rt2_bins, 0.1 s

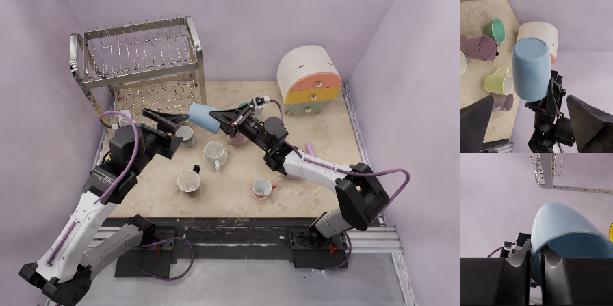R 312 56 336, 61 77 16, 7 15 -99, 8. L 252 154 346, 90 -33 -29, 20 -29 94, 89. Camera -169 15 954, 49 -1 -87, 0 -100 1

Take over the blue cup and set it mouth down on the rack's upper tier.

0 128 128 128 128 128 128 255 137 122 128 125 126 126 0
